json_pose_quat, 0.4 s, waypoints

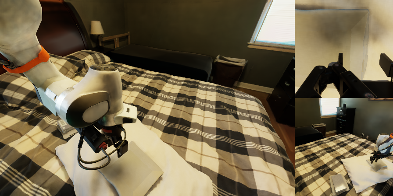R 432 -131 130, -1 1 -100, 26 97 1, 64. Camera 176 -396 605, 75 38 -54, 47 -88 4
{"arm": {"position": [0.432, -0.131, 0.130], "rotation": [0.005, -0.131, -0.991, -0.005], "gripper": 0.064}}

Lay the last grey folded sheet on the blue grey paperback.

{"arm": {"position": [0.439, -0.133, 0.068], "rotation": [-0.001, -0.137, -0.991, 0.000]}}
